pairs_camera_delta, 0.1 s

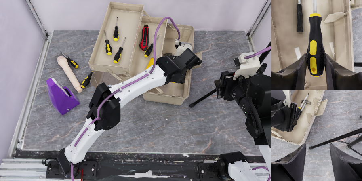R 299 -35 766, -14 -63 76, 99 -15 6, 46. L 170 -65 980, 20 -21 96, 96 24 -15, 29. Camera 962, -3 -50 -87

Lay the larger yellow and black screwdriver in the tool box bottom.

R: rotation rx=+0.1 ry=+0.0 rz=+0.0 grip=-1 | L: position x=-5 y=+8 z=+36 rotation rx=+0.2 ry=-3.4 rz=+1.3 grip=-29
